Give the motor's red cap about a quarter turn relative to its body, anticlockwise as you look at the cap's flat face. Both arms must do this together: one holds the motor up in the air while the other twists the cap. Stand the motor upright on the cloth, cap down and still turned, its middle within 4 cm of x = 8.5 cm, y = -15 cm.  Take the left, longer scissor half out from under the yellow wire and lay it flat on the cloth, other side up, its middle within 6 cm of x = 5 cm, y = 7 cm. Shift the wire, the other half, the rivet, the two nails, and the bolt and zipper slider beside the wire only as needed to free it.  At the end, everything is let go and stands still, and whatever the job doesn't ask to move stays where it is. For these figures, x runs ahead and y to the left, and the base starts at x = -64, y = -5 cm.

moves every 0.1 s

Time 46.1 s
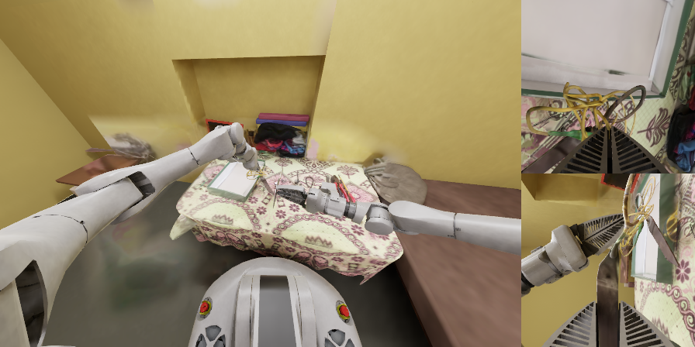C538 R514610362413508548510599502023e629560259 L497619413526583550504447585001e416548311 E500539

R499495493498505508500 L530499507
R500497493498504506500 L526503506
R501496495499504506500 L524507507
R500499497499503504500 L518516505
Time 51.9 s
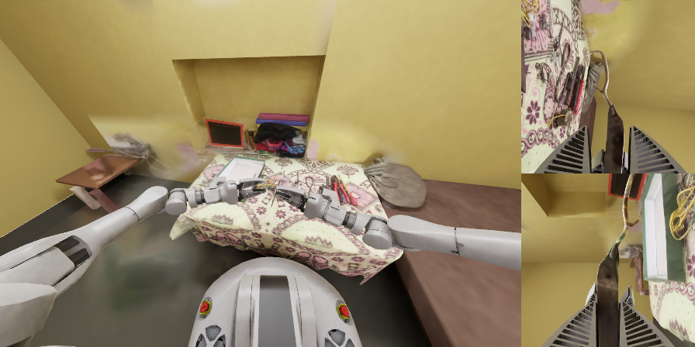C538 R514608360416500553500600500023e629561256 L501609365595508529506401509045e393564279 E500539

L501498496503503499500
L501498497502503499500
L501499496502503499500
L501499496503503499500
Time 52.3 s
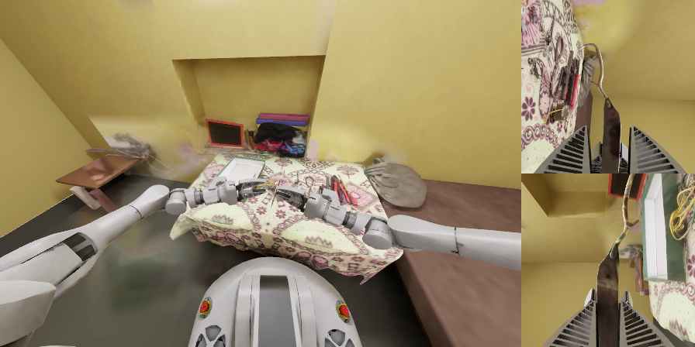C538 R514608360416500554500600500023e629561256 L501608363597505525504400505045e394564281 E500539

L501498495503503499500
L501498496502503498500
L500500497
hold
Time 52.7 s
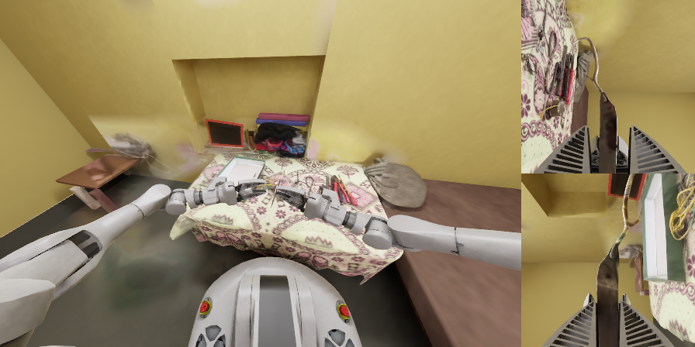C538 R514608360416500554500600500023e629561256 L501607362597502522501400503045e395565282 E500539

hold
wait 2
L507501501
L512500503
L519499506
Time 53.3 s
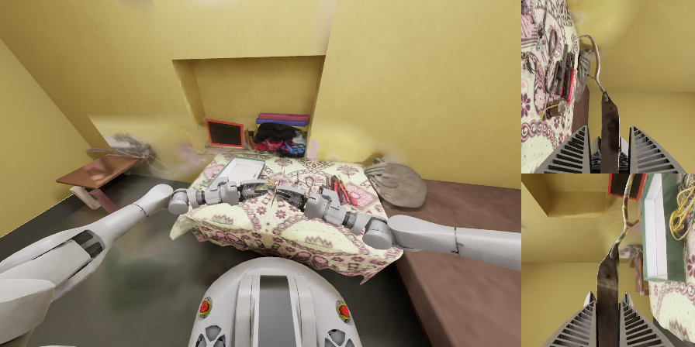C538 R514608360416500554500600500023e629561256 L504608362598503522502400503045e396566283 E500539

L521499506501500500500
L518498505
L514498505
L512498504
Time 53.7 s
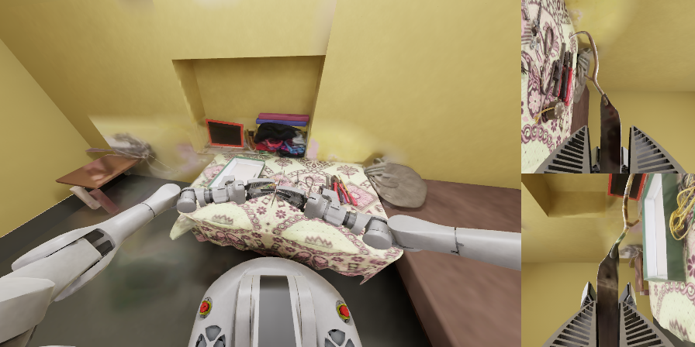C538 R514608360416500554500600500023e629561256 L511608363598503521502400502045e398567284 E500539

L510498504
L508499503
L507499503
L506499503
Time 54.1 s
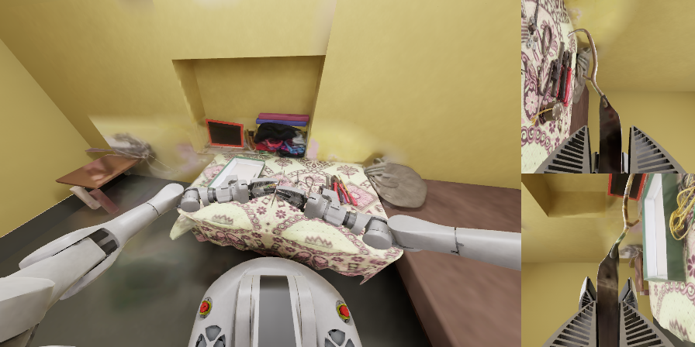C538 R514608360416500554500600500023e629561256 L513608364598503521502400502045e399568285 E500539

L506499503
L506499503
L506499503
L504499502
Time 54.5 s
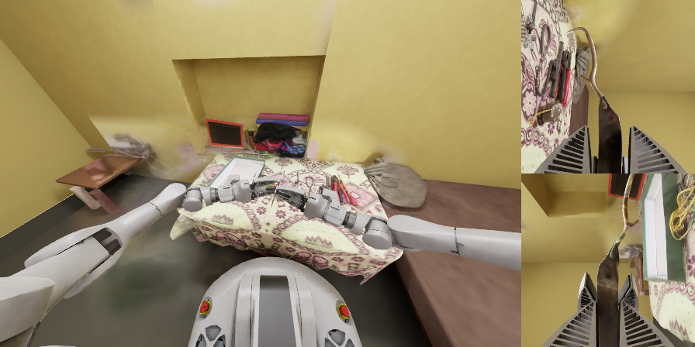C538 R514608360416500554500600500023e629561256 L516607365598503521502400502045e400569286 E500539

L502499502500500500495
L501500502500500500495
L500500501500500500490
L500500500500500500490
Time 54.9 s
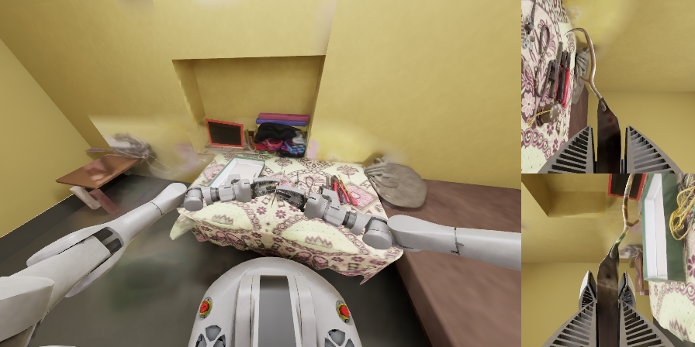C538 R514608360416500554500600500023e629561256 L516607365598502521502400502036e401569286 E500539

L500500500500500500490
L500500500500500500490
L500500500500500500490
L500500500500500500490
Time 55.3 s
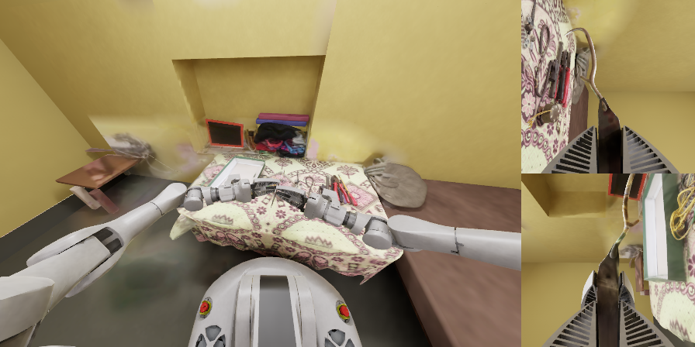C538 R514608359416500553500600500023e629561256 L516607365598502521502400502026e401569286 E500539

L500500500500500500495
L500500500500500500495
L500500500500500500495
L500500500500500500505
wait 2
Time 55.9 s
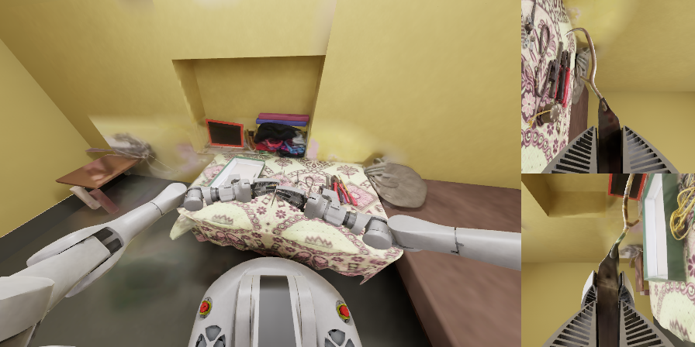C538 R514608359416500553500600500023e629561256 L516607365598502521502400502026e401569286 E500539

R500500500500500499527
R500500500500500500527
R501499501501500500515
hold
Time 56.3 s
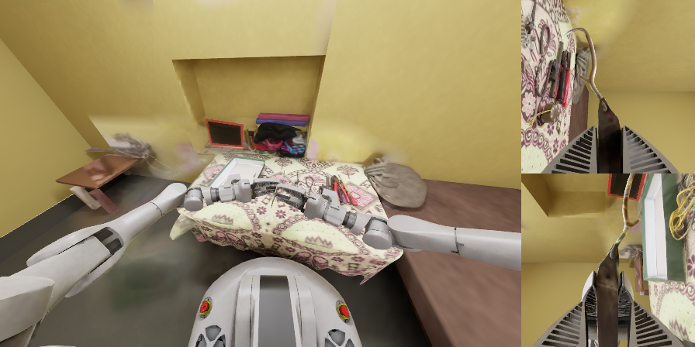C538 R514608359416501554500600500048e629561255 L516607365598503521502400502026e401569286 E500539

hold
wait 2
R506499496
R512499493
R517498490
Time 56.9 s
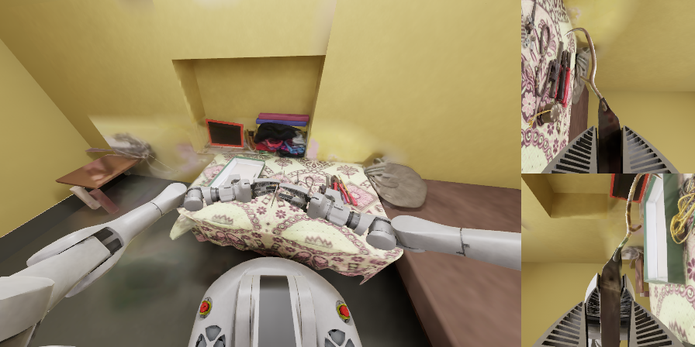C538 R517607359416500554501600501048e630559254 L516607365598503521502400502026e401569286 E500539

R519498488
R517491495 L500501499502501501500
R513485501 L500503499504503503500
R513477512 L500505499507506505500
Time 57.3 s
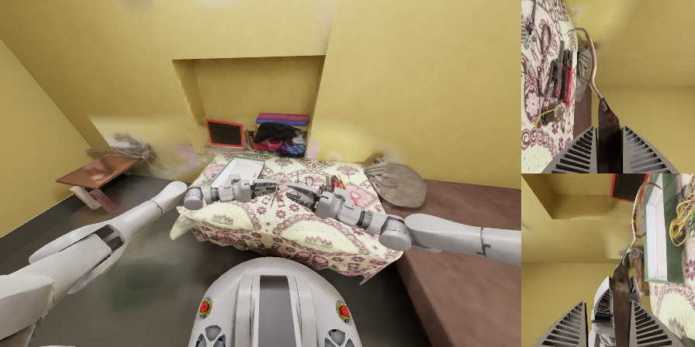C538 R523603358415501553501600500048e631555251 L516609364598505518506400497026e401568288 E500539

R515475518 L499505499509507507500
R519481525 L499504500511507508500
R521487528 L499505499511508508500
R515491522 L500503500508506505500
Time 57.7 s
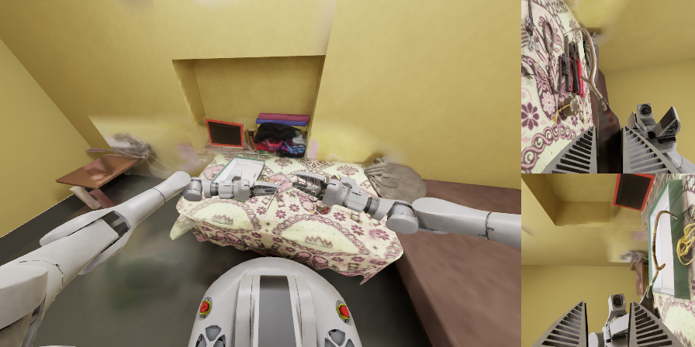C538 R531598367416501554502600500048e631554254 L515613364599514509515403482026e403563294 E500539

R514493522 L500502500509507506500
R518494527 L499507498512509509500
R512493519 L499500502509505505500
R507493513 L500501502509505505500
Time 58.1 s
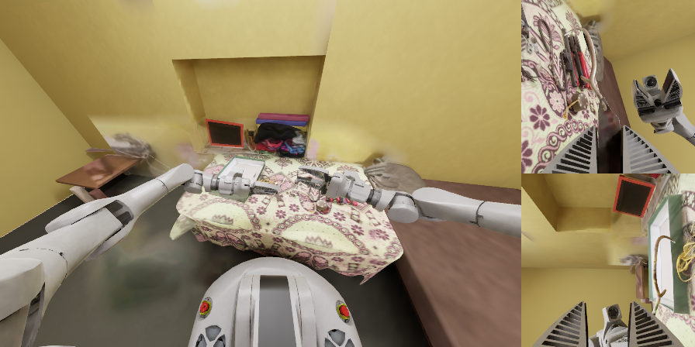C538 R537597375416501554502600500048e630556259 L514616363597522502522408468026e405559298 E500539

R507495513e495509508 L499509498512509509500
R505495509e496508505 L499506500514510510500
R500508497 L500503501514510509500
R498505496 L500505500514510509500
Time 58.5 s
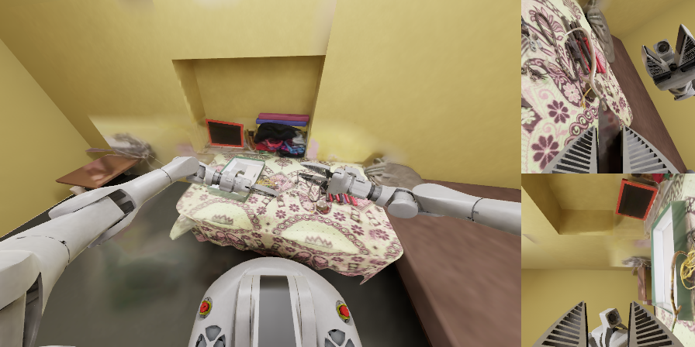C538 R539595378416500554501600501048e629558261 L512621362593537494528419448026e406554302 E500539

R499501498 L500506500515510509500
R499501498 L500506499514510509500
R499501498 L499507498514510510500
L498507499514510510500
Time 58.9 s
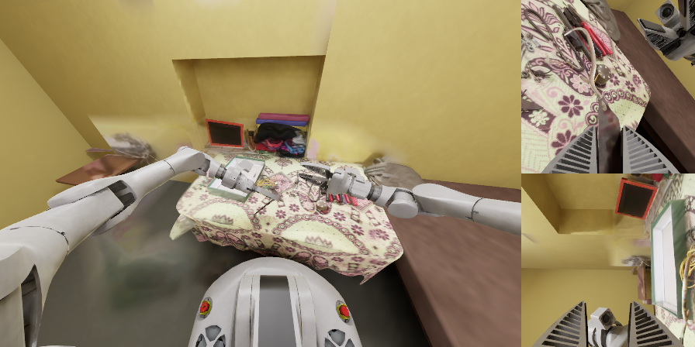C538 R539595378416500554501600501048e629558261 L512625362585551489529436429026e407549304 E500539

L498507499514510510500
L499507499514510509500
L499508499514510510500
L498509500514510510500
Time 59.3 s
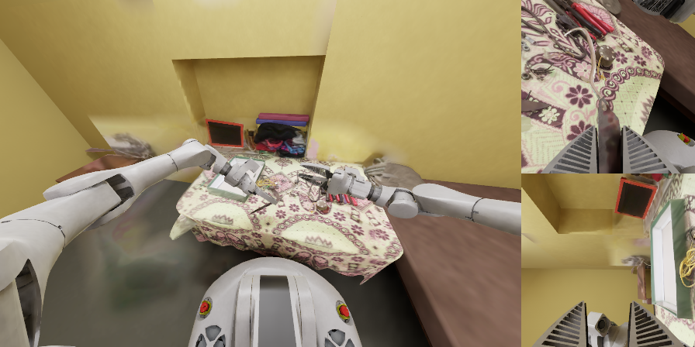C538 R539595378415500553501600500048e629558261 L510629361575565488525455414026e407546306 E500539

L498507500514510510500
L498508500515510510500
L498508500515510510500e499498500
L498509500514510510500e500499500
